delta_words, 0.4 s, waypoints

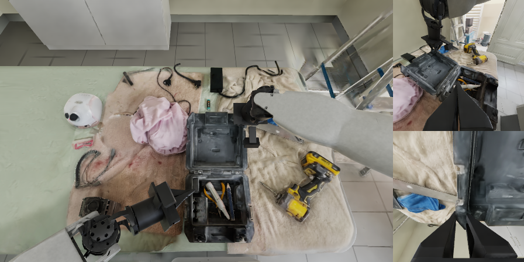R 169 579 346, 1 94 35, -100 1 1, 17. L -10 506 85, 83 34 44, 48 -1 -88, 0. Camera 678, 1 89 46, 100 -1 0

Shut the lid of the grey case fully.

R right 5 up 58 near 31 tipaway 16 close 3 L down 1 tipaway 0
